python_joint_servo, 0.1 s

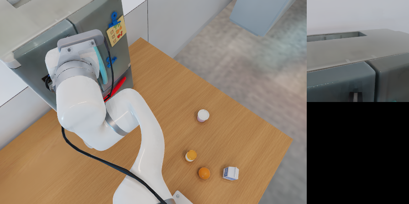R joints -48 -21 31 61 -13 10 25, 568 -130 549, 85 -39 -34, -42 -91 0, 0. Camera 158 -2 952, 29 -33 -90, -74 -68 1
arm.servo_j([-0.838, -0.363, 0.545, 1.065, -0.218, 0.179, 0.429])
arm.gripper.move(0.000)

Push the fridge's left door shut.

arm.servo_j([-0.803, -0.374, 0.513, 1.059, -0.190, 0.187, 0.394])
arm.gripper.move(0.040)
